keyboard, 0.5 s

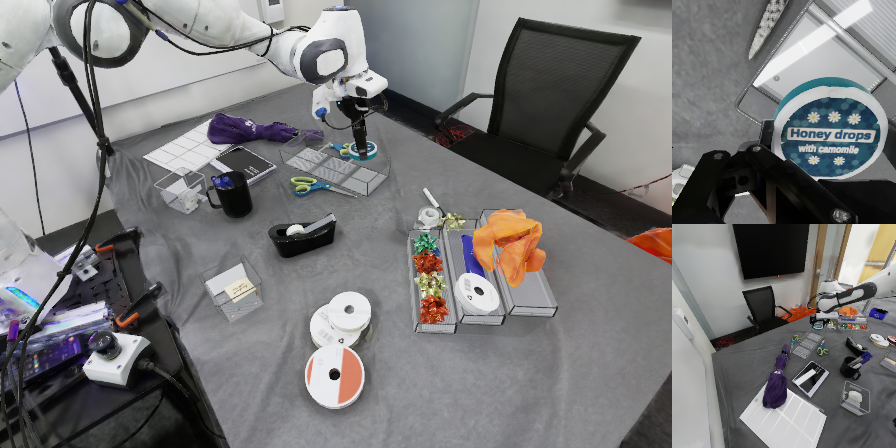R 43 524 858, 14 99 -2, -1 2 100, 78. Camera 632, -4 68 73, 100 6 0

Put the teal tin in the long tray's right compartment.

> f1 x40
